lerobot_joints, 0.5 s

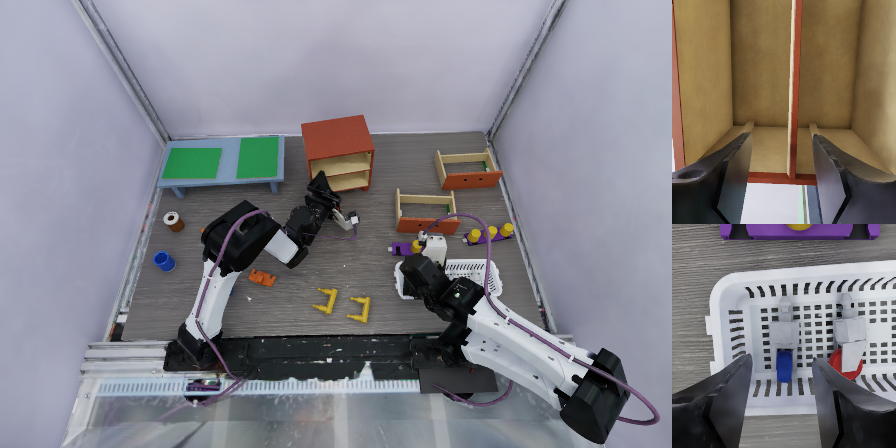R joints 43 40 22 -39 30 38, 171 -230 66, 69 -3 -72, -5 -100 -1, 41. L joints -40 130 54 78 -12 91, 460 14 116, 89 -46 4, 4 -2 -100, 45. Camera -164 -24 929, 51 0 -86, -1 -100 -1
{"right_j1.pos": 43.1, "right_j2.pos": 39.9, "right_j3.pos": 22.0, "right_j4.pos": -38.6, "right_j5.pos": 29.7, "right_j6.pos": 38.1, "right_grip.pos": 46, "left_j1.pos": -39.8, "left_j2.pos": 129.8, "left_j3.pos": 53.9, "left_j4.pos": 78.5, "left_j5.pos": -12.3, "left_j6.pos": 90.8, "left_grip.pos": 50}

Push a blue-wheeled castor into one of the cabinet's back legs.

{"right_j1.pos": 39.5, "right_j2.pos": 44.3, "right_j3.pos": 17.0, "right_j4.pos": -26.2, "right_j5.pos": 27.3, "right_j6.pos": 34.1, "right_grip.pos": 46, "left_j1.pos": -38.3, "left_j2.pos": 134.5, "left_j3.pos": 66.3, "left_j4.pos": 68.0, "left_j5.pos": -11.0, "left_j6.pos": 90.2, "left_grip.pos": 49}
